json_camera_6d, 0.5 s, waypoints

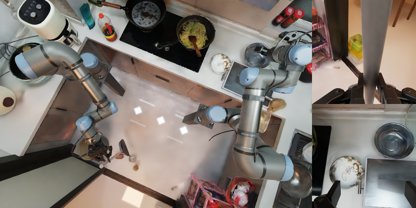R 611 -285 837, 20 -34 92, 92 38 -6, 88. L -307 360 933, 29 86 42, -90 40 -19, 21. Camera 2030, 0 -15 -99
{"right": {"position": [0.611, -0.285, 0.837], "rotation": [0.327, -0.863, -0.385, 0.924, 0.377, -0.060], "gripper": 0.088}, "left": {"position": [-0.307, 0.360, 0.933], "rotation": [0.325, 0.320, -0.890, -0.899, 0.396, -0.186], "gripper": 0.021}}

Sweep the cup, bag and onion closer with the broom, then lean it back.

{"right": {"position": [0.611, -0.285, 0.837], "rotation": [0.327, -0.863, -0.385, 0.924, 0.377, -0.060], "gripper": 0.088}, "left": {"position": [-0.268, 0.507, 0.920], "rotation": [0.424, 0.250, -0.871, -0.834, 0.482, -0.268], "gripper": 0.000}}
